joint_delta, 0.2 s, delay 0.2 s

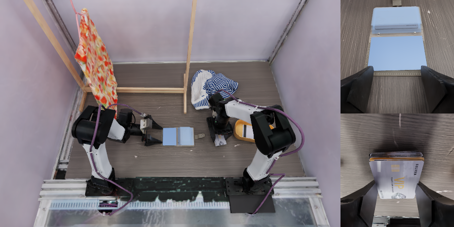R joints 22 101 56 -45 1 13, 232 -205 16, 1 -1 -100, 15 -99 1, 54. L joints -13 109 27 42 73 40, 249 86 29, 0 -98 -19, -100 0 0, 71. Camera -169 20 968, 50 1 -87, -1 -100 -2

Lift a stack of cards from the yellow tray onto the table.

R502502491508500505491 L500500500500500500499
